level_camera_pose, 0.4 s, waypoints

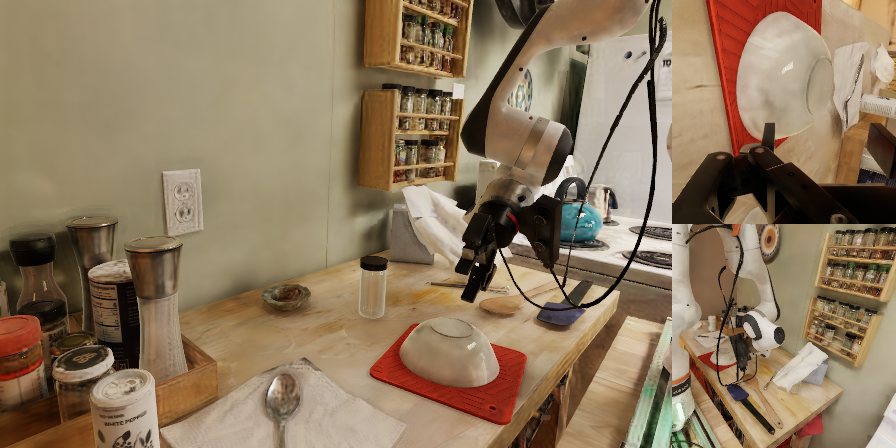R 216 242 617, -52 57 -63, -35 -82 -45, 70. Camera 336, 1 23 97, 100 -3 0
R554560404448557437465418455070

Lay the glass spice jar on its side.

R542556406456588484435456438070
